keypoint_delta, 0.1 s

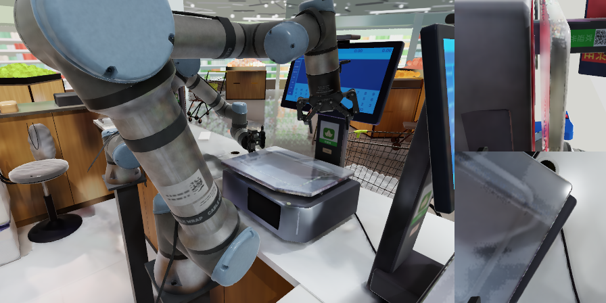R 277 197 691, 27 95 14, 91 -20 -35, 88. L 126 379 1027, 25 0 -97, 0 -100 0, 88. Camera 522, 0 35 94, 100 1 0

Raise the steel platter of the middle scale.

R532556504473503451487507525
